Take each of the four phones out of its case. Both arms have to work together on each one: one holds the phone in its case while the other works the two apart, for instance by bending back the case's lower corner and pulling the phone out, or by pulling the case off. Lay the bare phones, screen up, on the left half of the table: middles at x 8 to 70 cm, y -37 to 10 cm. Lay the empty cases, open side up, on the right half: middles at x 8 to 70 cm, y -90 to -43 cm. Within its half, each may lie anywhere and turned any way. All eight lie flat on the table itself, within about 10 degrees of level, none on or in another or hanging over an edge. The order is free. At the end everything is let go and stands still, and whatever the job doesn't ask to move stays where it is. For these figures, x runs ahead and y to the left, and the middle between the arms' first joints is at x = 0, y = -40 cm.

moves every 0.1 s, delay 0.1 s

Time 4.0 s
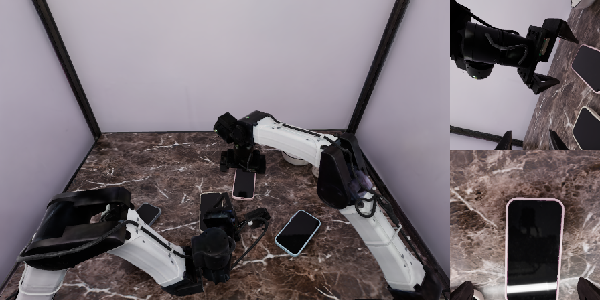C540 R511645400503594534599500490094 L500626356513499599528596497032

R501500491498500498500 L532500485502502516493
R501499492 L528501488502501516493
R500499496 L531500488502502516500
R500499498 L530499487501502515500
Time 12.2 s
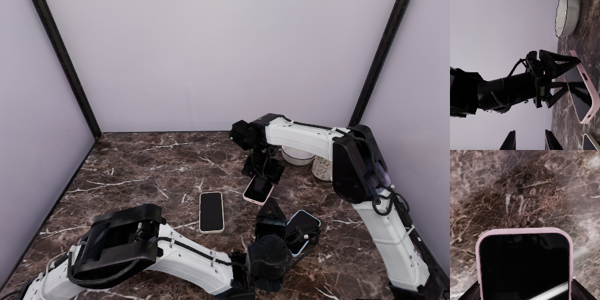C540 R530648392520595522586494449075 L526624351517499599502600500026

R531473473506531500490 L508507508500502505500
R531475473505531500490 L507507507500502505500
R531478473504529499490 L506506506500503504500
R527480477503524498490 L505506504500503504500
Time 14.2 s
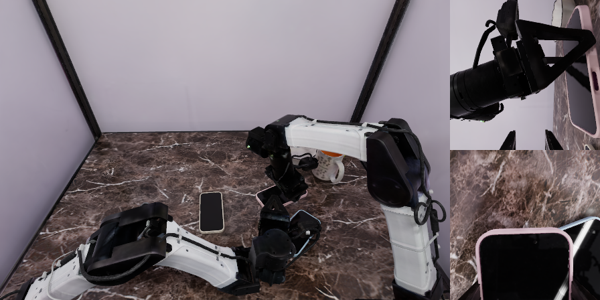C540 R546643376530595512543498410075 L529627356519500598499600500026

R508490496
R505495498
R502499500
hold
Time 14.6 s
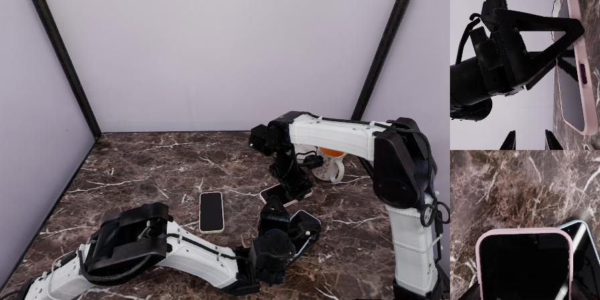C540 R548640374532594511541497409075 L529628356519500598498600500026

R499501502
R498501502
R498501502
R498501502
R498501502
R498501502
R498501502
R498501502
R498501502 L500503500499500499492
R498501502 L501507501499500499492
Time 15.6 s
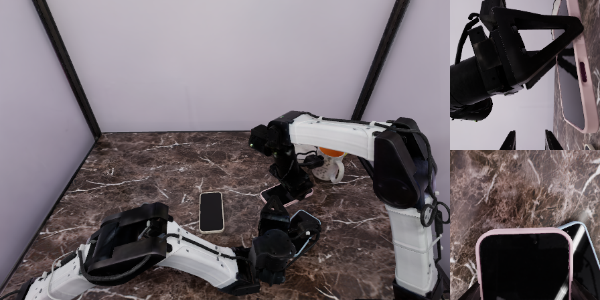C540 R549639374533594512541497409075 L529628356519500598498600500024

R499501501 L502512501499500498490
R499502501 L502516502498500497495
R500502500 L502514501498500497500
L501511502498499496495
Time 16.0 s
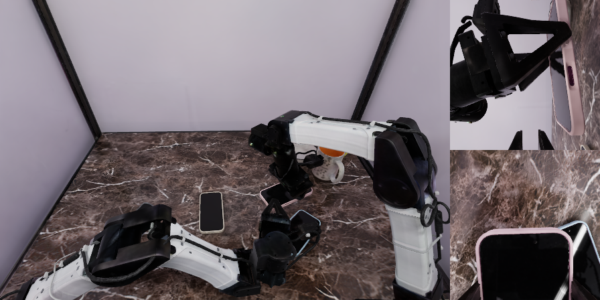C540 R548639375532594512541498409075 L530631356519501598498600500014

L501508502498499496495
L501509502498499496500
R500502499 L500511502
L500512502
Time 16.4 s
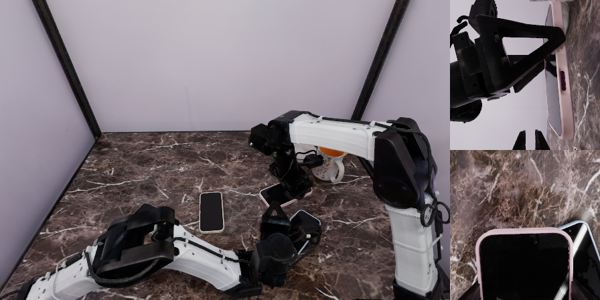C540 R548639375532594512541498409075 L531632356519501598502600499009

R500502499 L500512502
L499509502
L498506502
L498503502
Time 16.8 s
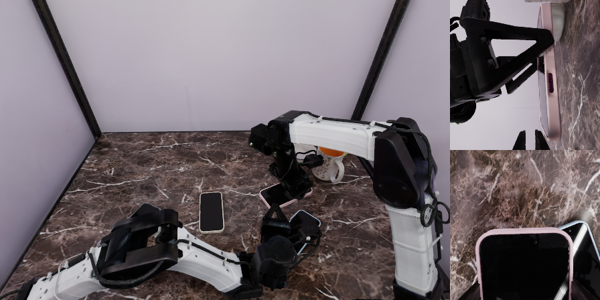C540 R548639375532594512541498409075 L531635356519501598502600499009

L498502502
L498502502
L498502502
L498502502
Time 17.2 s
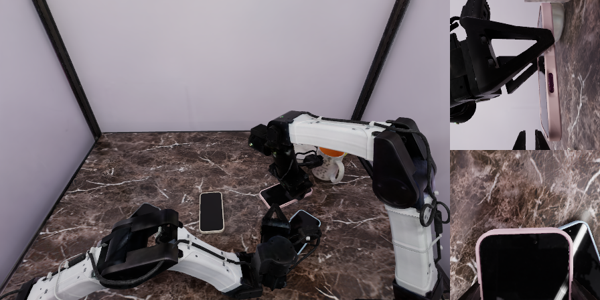C540 R548639375532594512541498409075 L531635356519501598502600498009

L499502501
hold
hold
hold
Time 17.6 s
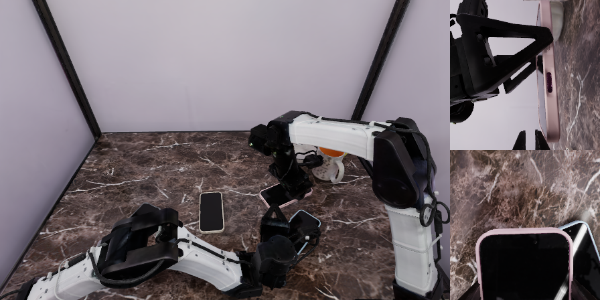C540 R548639375532594512541498409075 L531636357518502598503600498009

hold
hold
L500499501
L501499502
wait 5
L500500502
hold
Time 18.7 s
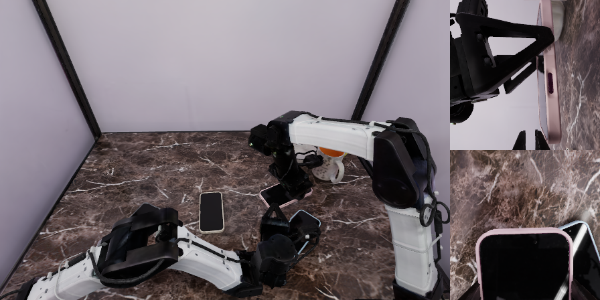C540 R548639375532594512541498409075 L531635357518502598503600498009

hold
hold
hold
hold
L501501500500500500540
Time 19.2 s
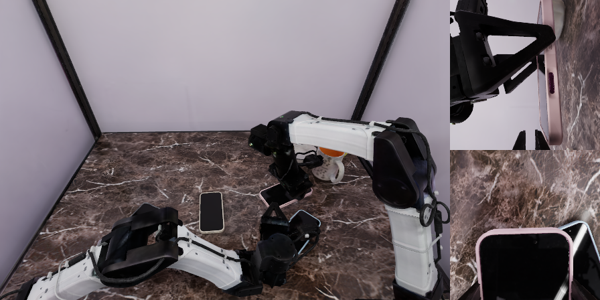C540 R548639375532594512541498409075 L531635358518502598503600498009

L501501500500500500540
L501501500500500500538
R499498499 L499506499500501502514
R499497499 L499507499499501502509
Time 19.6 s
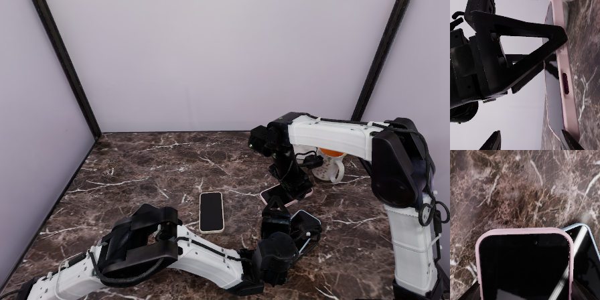C540 R549640375534593512541497409075 L531634358518501598506600498055

R498496499 L498508499499501503500
R498496499 L498508499499501504500
R498496498 L498508499499501504500
R498496498 L498508501500500504500
R498496499 L497507504501500503500
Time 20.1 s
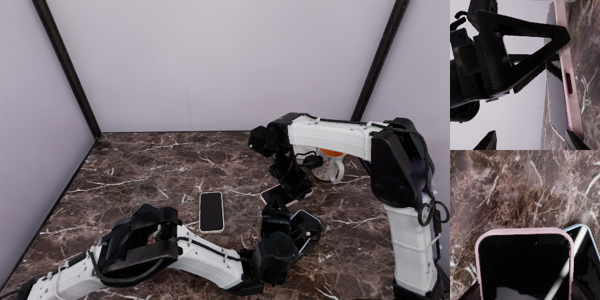C540 R549641375534593512541497409075 L531634358518501598505600498060

R499496498 L499504509
R501495499 L500500514
R501496499 L501496517
R501496499 L501493518501498497500
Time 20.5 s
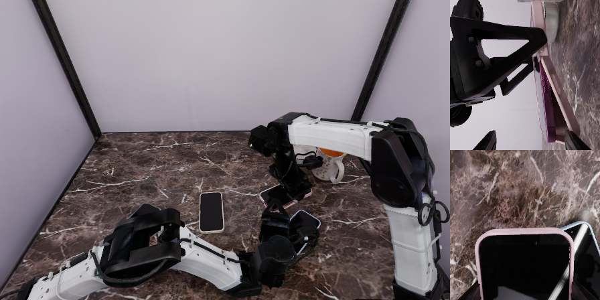C540 R548641375532594512540497409075 L531639358520503598500600497060

R502496499 L500489515500497498485
R502497498 L500487512500497500485
R502498497 L500486511499497501470
R501499498 L500484509499497500480
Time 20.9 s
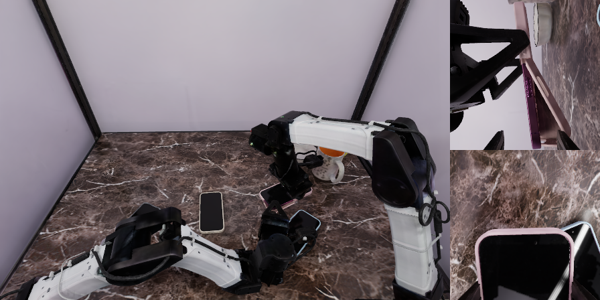C540 R549640376532594512540498408075 L531641360521505598495600496042

R501499498 L500481509499497498461
L500477508500497495473
L499476508500497494486
L498478508501497497491
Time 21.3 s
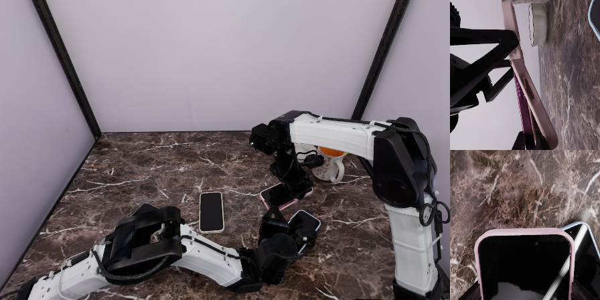C540 R549640375532594512540498408075 L532642360521507598494600494010

L499478508501497498491
L499479507501497499491
L499474504501496500491
L498470501500494501491
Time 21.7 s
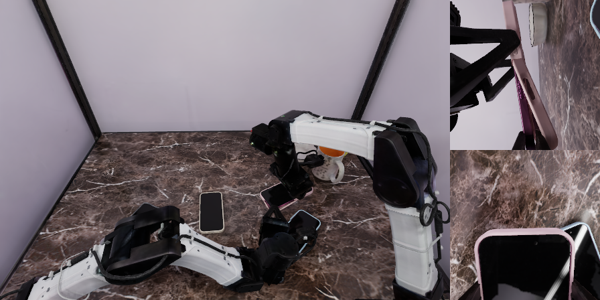C540 R549639376532594512540498408075 L532642360520507598494600494010

R500502499 L496470499500494501491
R500504498 L495470497500493500491
R500505497 L495478497500495499491
R499505498 L495490497500495498492
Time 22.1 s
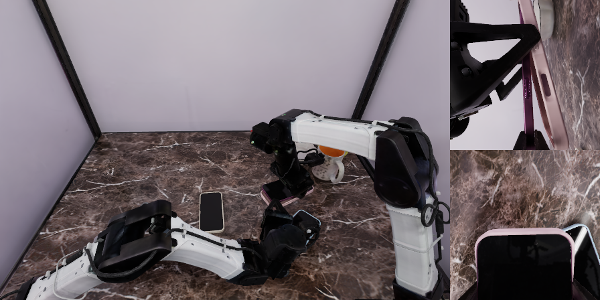C540 R549638376532594513541498409075 L532635360517509598489599493008

R499505499 L495495497501496496493
R499505499 L495495497501496495493
R499505499 L495495497501496495493
R499504499 L495495497501496495493
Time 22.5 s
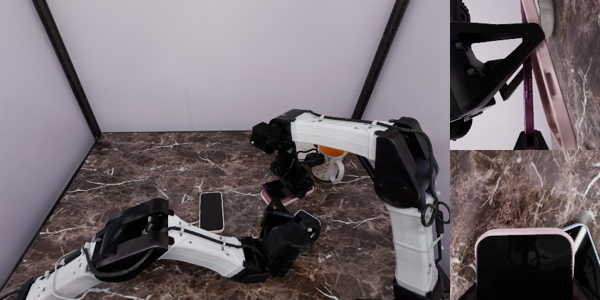C540 R549638376532594513541498409075 L532634360516510598488599492008

R499504499 L496495497501496495493
R500504500 L496495498501497496493
R501504500 L497495499501497496493
R502504501 L498495500501498496493
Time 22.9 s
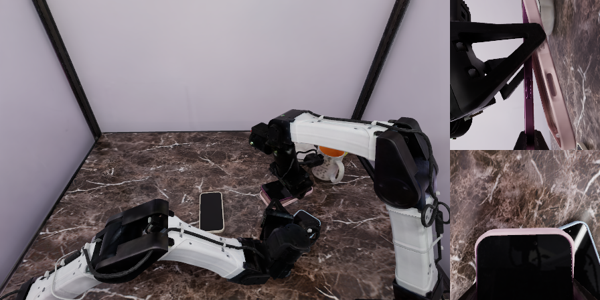C540 R548639375532594512541498409075 L531634360515509598489599492008

R502504501 L498496500501498496493
R502503501 L498496500501498497493
R502503501 L499496500501498497493
R502503501 L499496500501498497493
R502502501 L499496500501499497493
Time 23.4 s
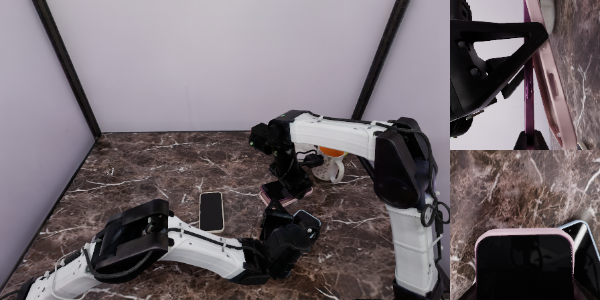C540 R548639375532594512541498409075 L531634360514509599489599492008

R502502501 L499496500501499497493
R502501501 L499497500501499497493
R502501501 L500497500
R502500500 L500498500
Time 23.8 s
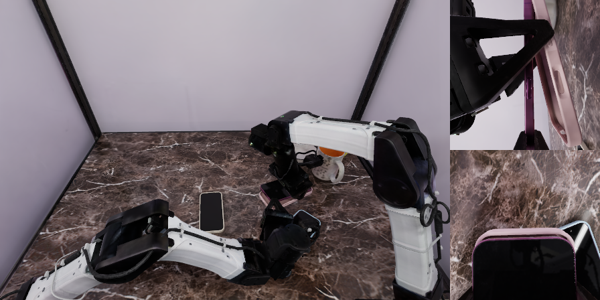C540 R548639375532594512541498409075 L531633360513508599490599493008

hold
hold
L502502500
L502502501
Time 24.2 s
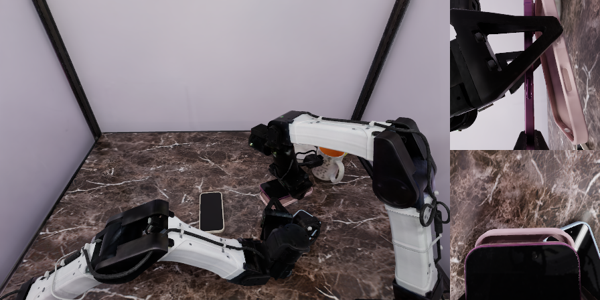C540 R548639375532594513541498409075 L530632360512507599493600493008

L502502501
L502502501
R502500500 L499500498499500501493
R503500500 L497499495499499501493
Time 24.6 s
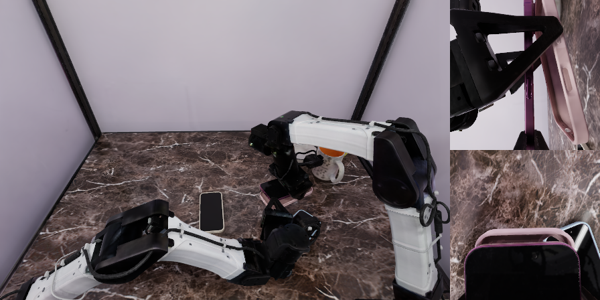C540 R548639375532594513541498409075 L530632360512507599492600494008

R507501502 L490497491499498501493
R510501504 L483495487499497501493
R515500508 L473493484
R519497513 L465490482
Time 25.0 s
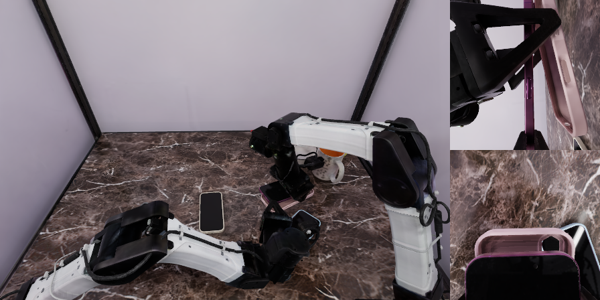C540 R550641374533594510541495409075 L529634357513508599492599493008

R520495516504500502490 L462487482500498500493
R519493518505499503490 L462487482
R515491518506498503490 L469489484
R511487519508498504490 L477490486500500497493
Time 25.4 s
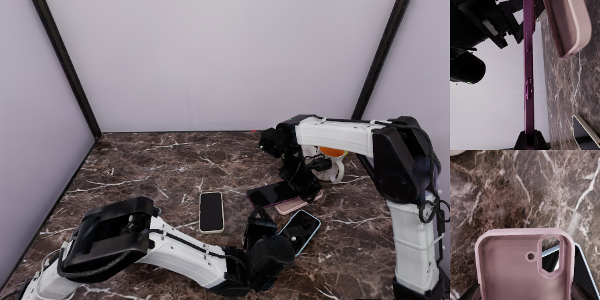C540 R558644375536593504538489408075 L517632353510508599489599493008

R510486518509497505490 L485494496498504496493
R513487516510496505490 L489497502496507496493
R519489510511496505490 L486500514494509494493
R522490507512495506490 L485503524492511493493
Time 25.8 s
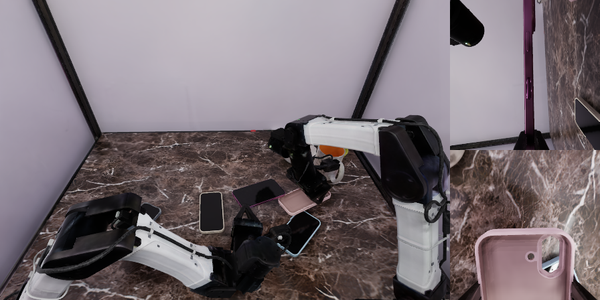C540 R564645374537593502538486409075 L509631353507508599490599493008

R520490507512495506490 L485504528491511493493
R519490509513495506490 L487505529490513492493
R519491511513494505490 L490506525490515492493
R522494508512494505490 L490508525489516491493
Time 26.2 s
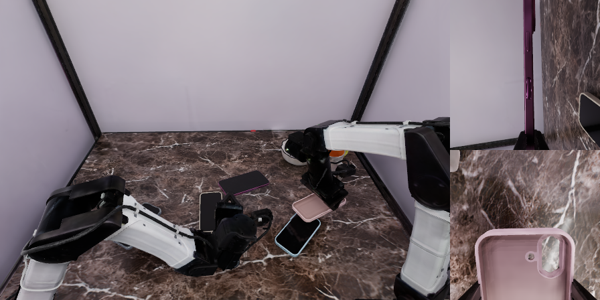C540 R574646368535594502540487409075 L499632365507513599494599487008

R515492513512495504490 L498506515491515492493
R515492513513495504490 L499506516491516492493
R516493513513494504490 L497506518491516491493
R522495508512494503490 L493507522490517491493
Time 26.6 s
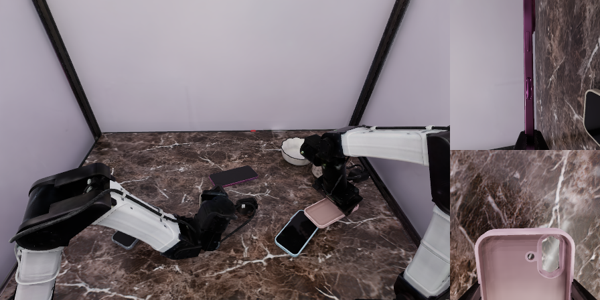C540 R582647364534594503543487411075 L491635375514520597497598480008

R517492513512495503490 L498504516491515492493
R517492515513495503490 L498503518491515491493
R518494514512494503490 L499503517491516490493
R524496509512495503490 L496506519490517490493
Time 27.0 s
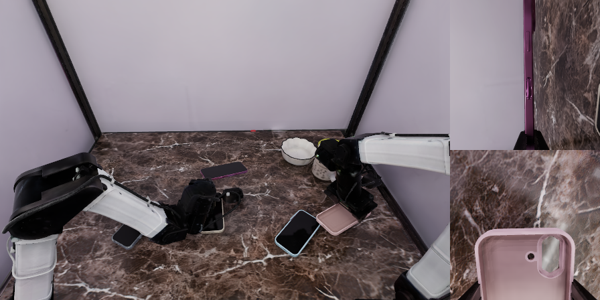C540 R589648360533594503544488411075 L484637384517525595500597475008

R519493512512495503490 L499504514491515491493
R515494515513495503490 L498503516491515490493
R513497517512494502490 L500502515491517490493
R517500516512494502490 L499504517490518489493
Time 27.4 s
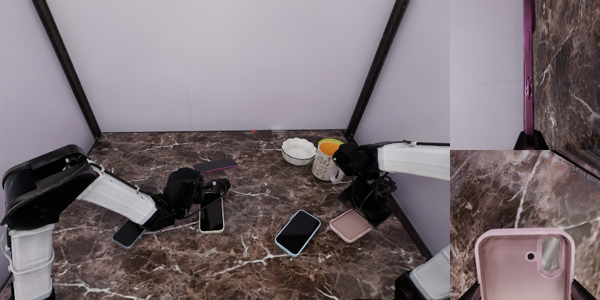C540 R597649355532595504546488412075 L476639393521531593503595468008

R513498518512495502490 L502504512492517491493
R509499522512495502490 L499505513491516491493
R505501527513495502490 L501506513491517491493
R506505527512496502490 L502507515490519491493
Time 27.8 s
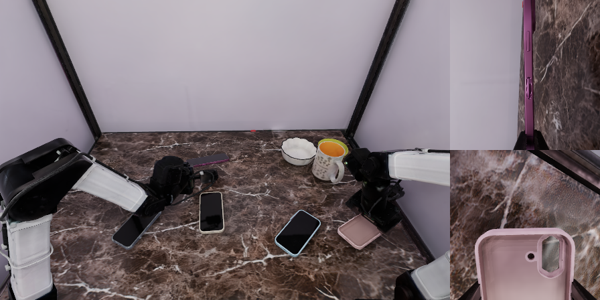C540 R602652353531595504547488413075 L468640403526534590507593463008

R505503526512497501490 L505506510491517492493
R503503528512498501490 L510512507492515493493
R501503528512498501490 L518515501494515493493
R501504527511498501490 L524519499494516494493
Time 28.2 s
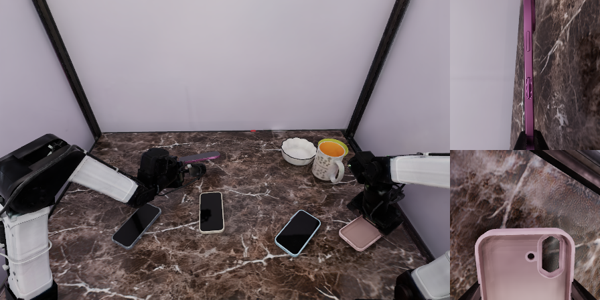C540 R604656353530595505549489413075 L461643409531538587510590457008

R502503526511498501490 L521522499495515494493
R501500527511498500490 L519516500496513494493
R501500527511498500490 L520509500498511494493
R501499527511498500490 L523504498500511494493
